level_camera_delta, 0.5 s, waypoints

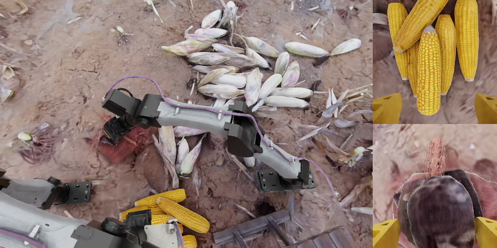R -220 646 284, -59 79 17, 60 29 74, 65. L -82 588 -56, 17 99 3, 15 1 -99, 63. Camera 991, 3 91 41, 100 -4 0

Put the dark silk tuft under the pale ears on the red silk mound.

R493511506500498502501 L500500500499500500501
